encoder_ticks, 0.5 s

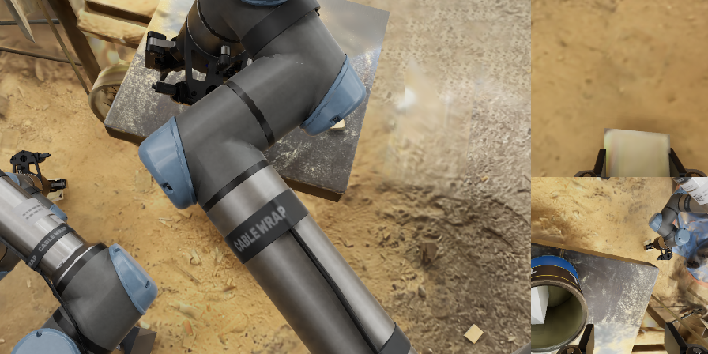R joints -36 -106 -69 -79 102 -138, 456 205 897, -2 34 -94, -23 91 34, 63. L joints -22 -177 -104 19 78 41, 350 680 65, 24 5 -97, 43 -90 6, 52. Camera 167 28 1586, 25 4 -97, 28 -96 4
1644,839,1266,1148,3211,481,63,1802,31,864,2265,2938,2518,52

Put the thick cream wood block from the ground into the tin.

1644,839,1266,1148,3211,481,62,1802,177,831,2094,2909,2423,12
